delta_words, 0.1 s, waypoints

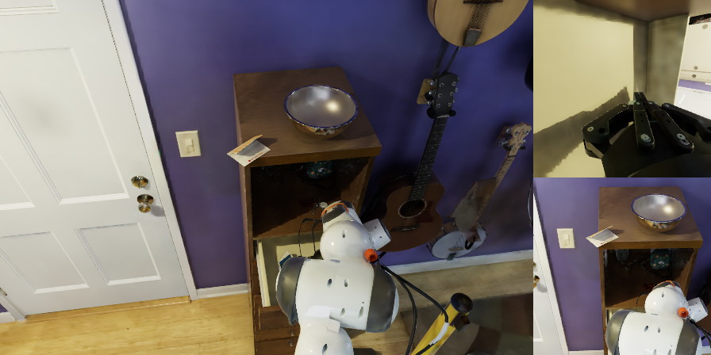R 88 1136 661, -75 66 -6, -66 -75 -3, 3. Camera 1278, 0 71 70, 100 0 0

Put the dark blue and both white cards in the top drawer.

R left 7 down 2 away 15 tipaway 1 tipleft 1 close 2
